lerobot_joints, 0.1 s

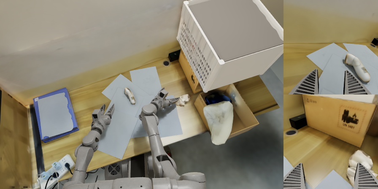R joints -60 16 -7 -77 12 -22 -56, 647 -247 53, 63 -55 -55, -64 -77 4, 119. L joints 92 17 2 -123 -33 37 8, 550 185 95, 85 -20 -48, -10 -97 23, 59. Camera -8 -46 1428, 43 0 -90, -3 -100 -2
{"right_j1.pos": -59.6, "right_j2.pos": 15.9, "right_j3.pos": -7.1, "right_j4.pos": -77.0, "right_j5.pos": 11.8, "right_j6.pos": -22.0, "right_j7.pos": -56.3, "right_grip.pos": 99, "left_j1.pos": 92.1, "left_j2.pos": 17.4, "left_j3.pos": 1.6, "left_j4.pos": -122.8, "left_j5.pos": -32.6, "left_j6.pos": 37.2, "left_j7.pos": 7.7, "left_grip.pos": 49}

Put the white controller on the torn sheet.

{"right_j1.pos": -60.3, "right_j2.pos": 16.0, "right_j3.pos": -7.1, "right_j4.pos": -78.9, "right_j5.pos": 11.8, "right_j6.pos": -22.8, "right_j7.pos": -57.3, "right_grip.pos": 100, "left_j1.pos": 89.4, "left_j2.pos": 15.5, "left_j3.pos": 3.8, "left_j4.pos": -121.9, "left_j5.pos": -32.7, "left_j6.pos": 39.2, "left_j7.pos": 9.8, "left_grip.pos": 50}
